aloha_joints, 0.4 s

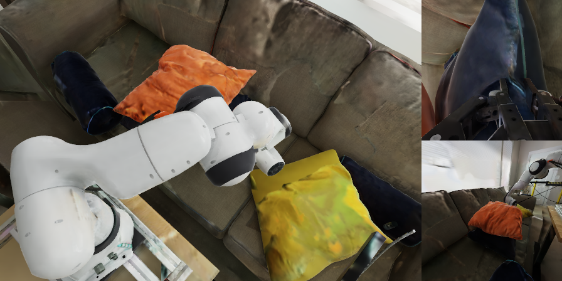R joints -23 82 12 -81 80 125 107, 625 58 247, 37 83 -42, -8 -42 -90, 24. Camera 87 -297 1316, 33 30 -89, 67 -75 0
[-0.409, 1.424, 0.204, -1.407, 1.396, 2.179, 1.859, 0.27]

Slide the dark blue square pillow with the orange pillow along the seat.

[-0.406, 1.452, 0.158, -1.309, 1.313, 2.101, 1.940, 0.00]
